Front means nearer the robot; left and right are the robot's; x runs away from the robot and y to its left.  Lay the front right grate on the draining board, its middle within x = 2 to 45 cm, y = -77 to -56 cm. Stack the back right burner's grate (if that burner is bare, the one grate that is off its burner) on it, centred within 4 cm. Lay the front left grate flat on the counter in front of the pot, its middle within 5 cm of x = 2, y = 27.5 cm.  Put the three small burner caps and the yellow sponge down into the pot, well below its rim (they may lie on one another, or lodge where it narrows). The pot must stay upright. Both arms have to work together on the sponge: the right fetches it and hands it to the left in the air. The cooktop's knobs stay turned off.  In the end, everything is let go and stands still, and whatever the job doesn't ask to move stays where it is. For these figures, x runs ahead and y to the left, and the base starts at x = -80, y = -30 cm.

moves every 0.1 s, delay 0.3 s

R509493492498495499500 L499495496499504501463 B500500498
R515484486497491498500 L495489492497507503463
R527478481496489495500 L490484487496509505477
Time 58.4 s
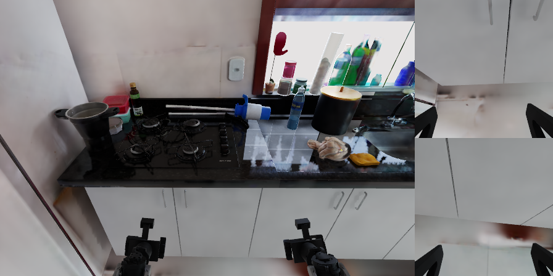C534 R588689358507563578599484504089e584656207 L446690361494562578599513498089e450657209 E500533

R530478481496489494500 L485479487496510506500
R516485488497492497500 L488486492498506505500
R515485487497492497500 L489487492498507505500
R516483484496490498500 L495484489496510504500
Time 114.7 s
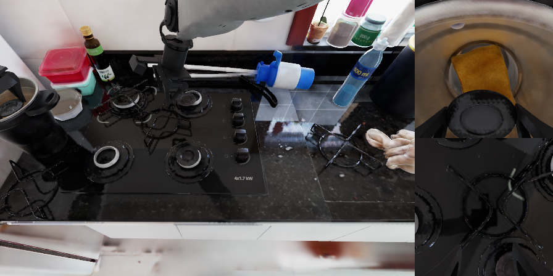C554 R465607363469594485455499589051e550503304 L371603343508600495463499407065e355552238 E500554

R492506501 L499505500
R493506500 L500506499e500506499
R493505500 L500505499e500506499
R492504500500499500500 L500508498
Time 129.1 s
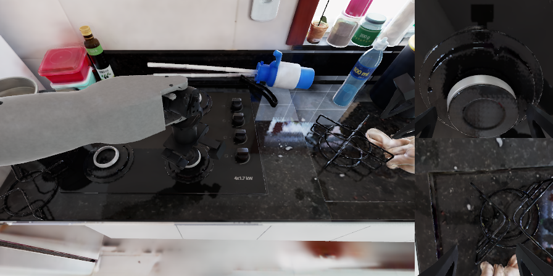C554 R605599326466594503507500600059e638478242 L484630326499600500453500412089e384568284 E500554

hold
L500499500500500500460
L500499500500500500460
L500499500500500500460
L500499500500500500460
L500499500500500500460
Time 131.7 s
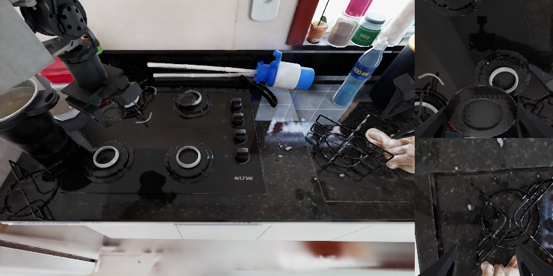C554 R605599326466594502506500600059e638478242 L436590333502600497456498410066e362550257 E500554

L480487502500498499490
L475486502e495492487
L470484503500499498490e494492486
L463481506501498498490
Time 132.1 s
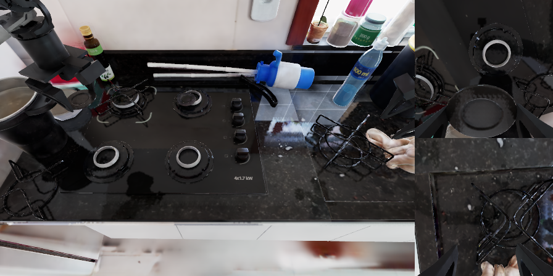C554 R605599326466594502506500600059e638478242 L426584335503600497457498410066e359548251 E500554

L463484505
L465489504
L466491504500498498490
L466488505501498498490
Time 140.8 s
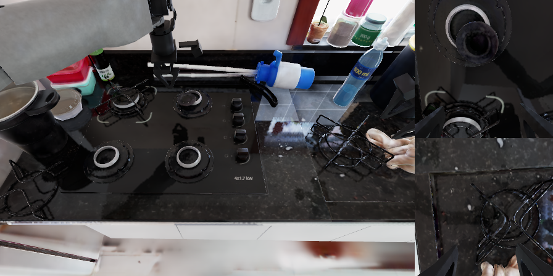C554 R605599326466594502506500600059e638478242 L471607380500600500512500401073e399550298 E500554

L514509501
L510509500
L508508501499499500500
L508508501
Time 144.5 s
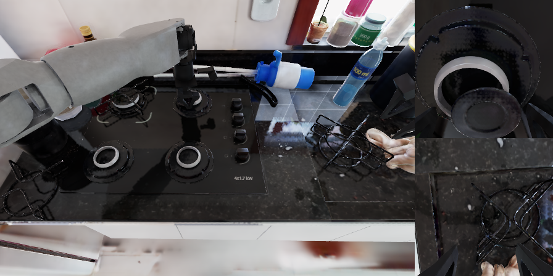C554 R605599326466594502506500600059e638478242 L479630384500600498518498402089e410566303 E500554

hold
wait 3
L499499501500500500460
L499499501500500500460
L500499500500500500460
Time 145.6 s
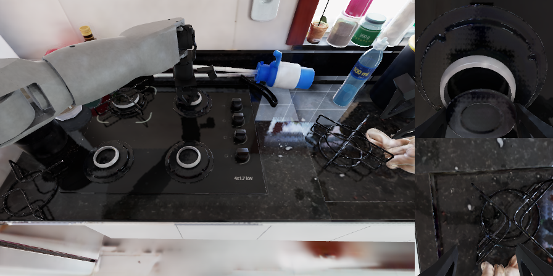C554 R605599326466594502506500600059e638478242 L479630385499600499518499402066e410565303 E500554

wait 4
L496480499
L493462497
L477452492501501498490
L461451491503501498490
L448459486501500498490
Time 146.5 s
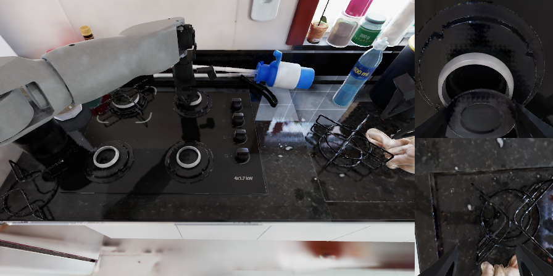C554 R605599326466594502506500600059e638478242 L478626383498600497517497402066e407562302 E500554

L446465484
L448466482500500499490
L450464482501501498490
L452462482
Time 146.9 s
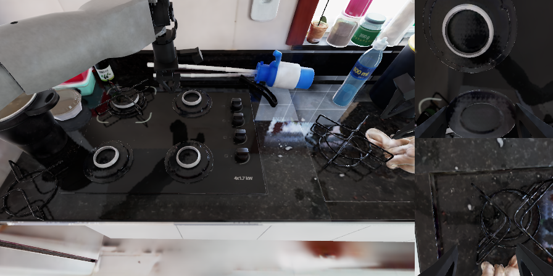C554 R605599326466594502506500600059e638478242 L462609379501600499516499401066e394554295 E500554

L451461483501501499490
L451462483501501498490
L451463484
L457470485501500499490
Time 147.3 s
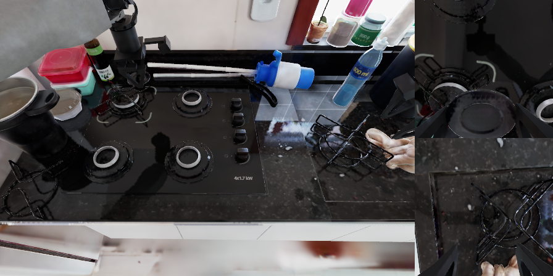C554 R605599326466594502506500600059e638478242 L444596371503600498513497401066e381548283 E500554

L463476488
L467481488501501499490
L469484488
L468486487
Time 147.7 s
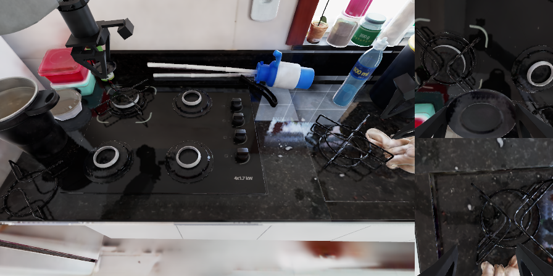C554 R605599326466594502506500600059e638478242 L427585365505600499513498401066e372545272 E500554

L465487487501500499490
L464490487
L464492486501500499490
L465494486
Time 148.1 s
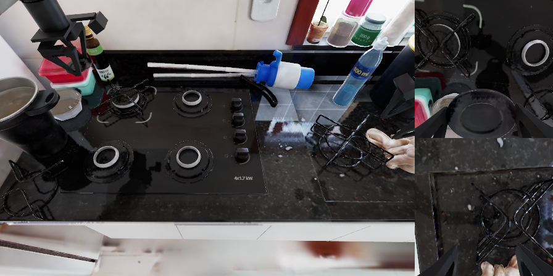C554 R605599326466594502506500600059e638478242 L415580360506600499510498401066e367544264 E500554

L465495486500501498490
L465497486
L465498486
L465498485501500499490
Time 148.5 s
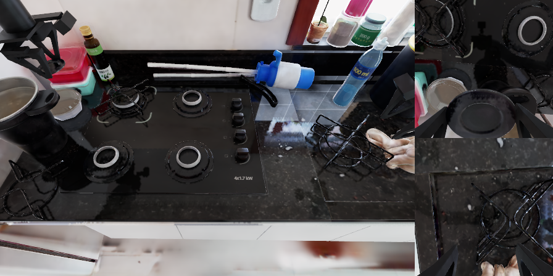C554 R605599326466594502506500600059e638478242 L402578355507600499508499400066e362545256 E500554

L464498486
L464498486501500498490
L465498486
L467503486
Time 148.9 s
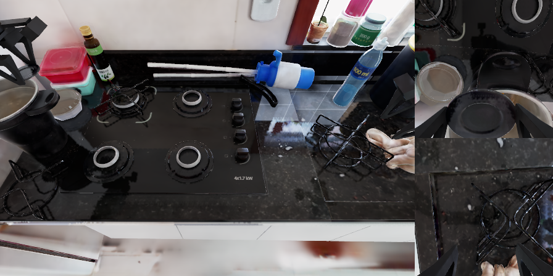C554 R605599326466594502506500600059e638478242 L389579349507600499507499400066e358547248 E500554

L468507487500500499490
L476520490
L484530493
L493537495
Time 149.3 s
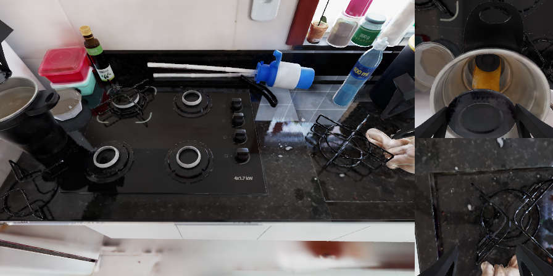C554 R605599326466594502506500600059e638478242 L376579345509600500506500400066e356549240 E500554

L498537496
L501521498
L501517498
L500517501
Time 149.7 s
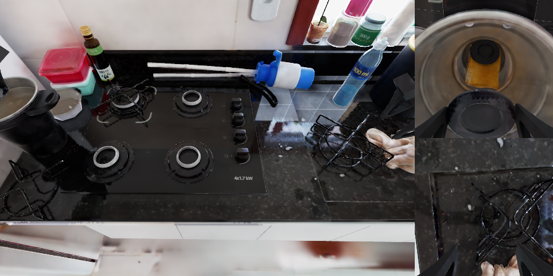C554 R605599326466594502506500600059e638478242 L370593343509600500508499400066e355551236 E500554

L500520500
L501514498
L501511498
L501509500
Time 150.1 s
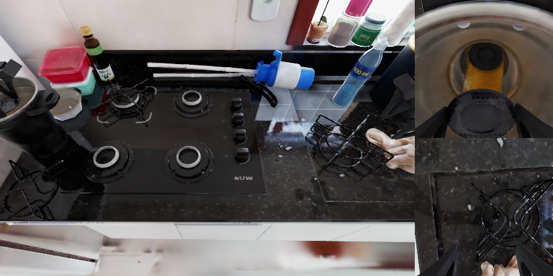C554 R605599326466594502506500600059e638478242 L370600343509600500507500400066e354552236 E500554

L500509500
L500509499
L500508499
L500507499
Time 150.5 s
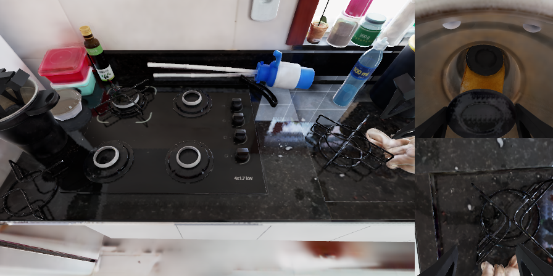C554 R605599326466594502506500600059e638478242 L371604343509600500507499400066e354553235 E500554

L500506500
L500507500e500506499
L500504499e500505499
L500505498
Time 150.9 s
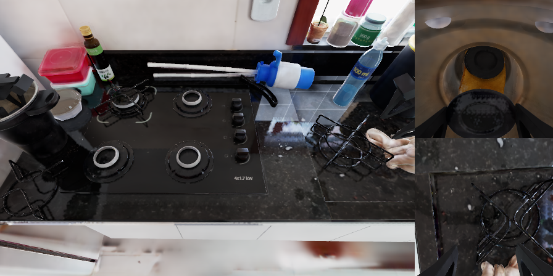C554 R605599326466594502506500600059e638478242 L371608343509600500507499400066e354554235 E500554

L499507497
L498504497
hold
L499498500
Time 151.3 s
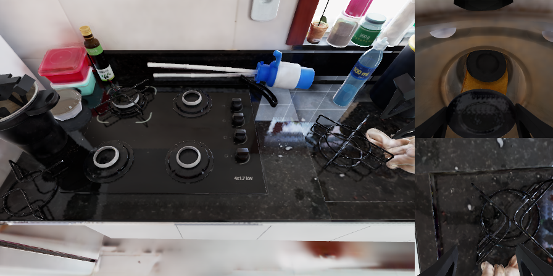C554 R605599326466594502506500600059e638478242 L371609343510599500507499400066e354555235 E500554

L499498500
L499498500
L499498500
hold
L500499500500500500514
L500499500500500500509
L500499500500500500508
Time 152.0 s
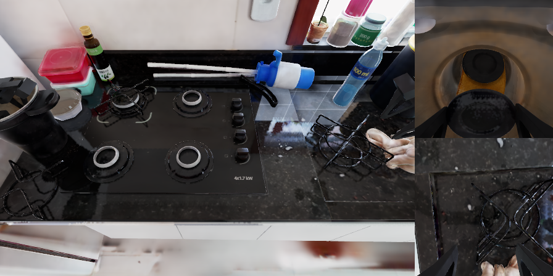C554 R605599326466594502506500600059e638478242 L371610343510599499507499400066e354555235 E500554

hold
hold
hold
hold
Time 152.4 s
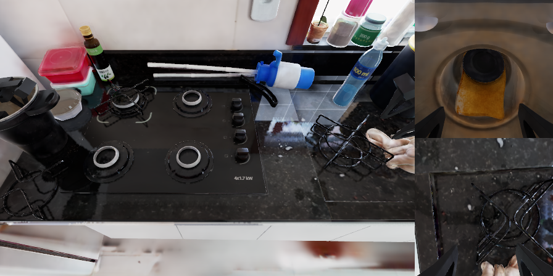C554 R605599326466594502506500600059e638478242 L371609343510599500507499400074e354555235 E500554

hold
L500482500
L500466500
L500449503
L500442504
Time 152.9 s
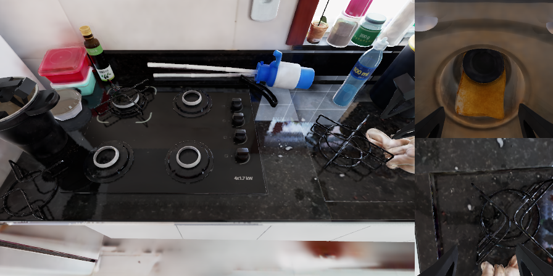C554 R605599326466594502506500600059e638478242 L371609342510599498507497400074e354554235 E500554

L501443499
L501445496
L501450484
L501449475502500499500e495466475
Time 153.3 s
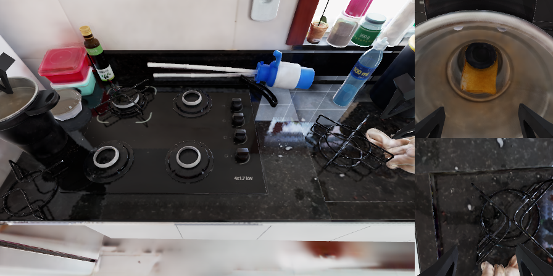C554 R605599326466594502506500600059e638477242 L371588341510599499506498400074e354551236 E500554

L501450472501500499500e494464472
R500497499 L501455475e495473474
R500497500e505496502 L501469478e495485477
Re505501500 L501485481e496494481
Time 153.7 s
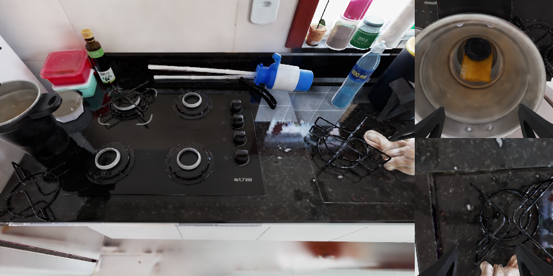C553 R608599328466594502506500600059e642476247 L373579341508600498507498400074e357546236 E500554

R501505501 L502492484e497498485
R501505500 L502490490e498498490
R501503499 L502489495
L502490499
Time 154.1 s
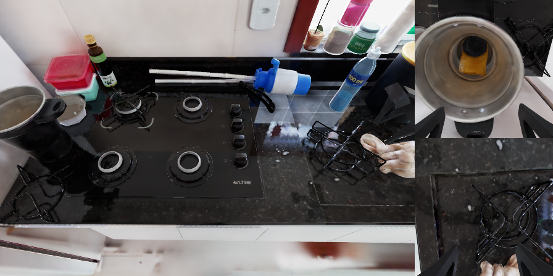C554 R609605326465594502505500600059e644482245 L374582334509600499507498400074e358549229 E500554

L502495500
L502499500
L502499500
hold
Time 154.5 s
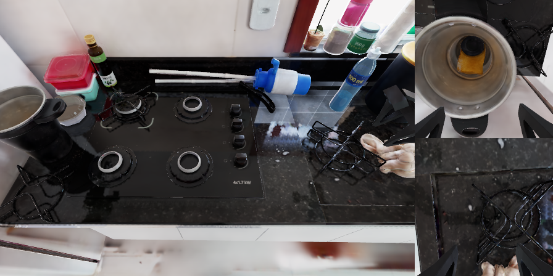C554 R609606325466594502505500600059e645482246 L374579333510600501507500400074e358549227 E500554

hold
hold
hold
hold
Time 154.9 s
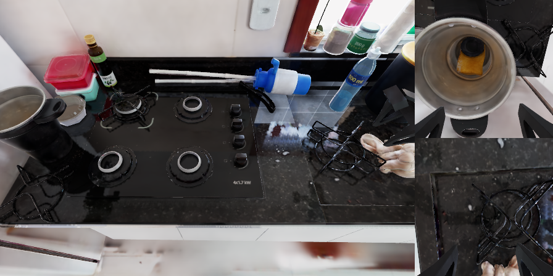C554 R609606325466594502505500600059e645482245 L374579333510599501507500400074e358549227 E500554

hold
hold
hold
hold
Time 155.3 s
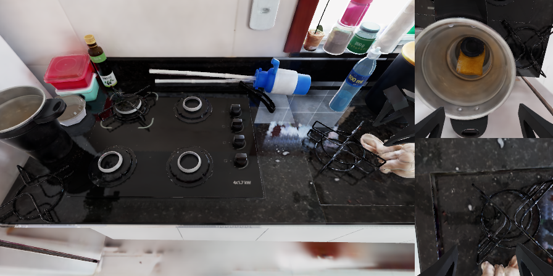C554 R609606325466594502505500600059e645482245 L374579333510599501507500400074e358549227 E500554

hold
hold
hold
hold
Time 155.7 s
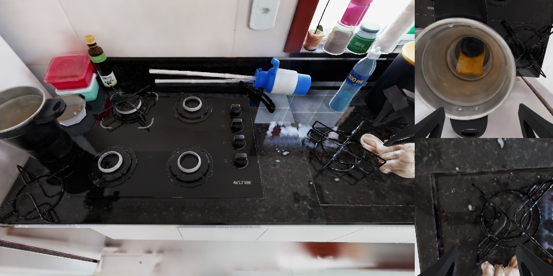C554 R609606325466594502506500600059e645482245 L374579333510599501507500400074e358549227 E500554

done
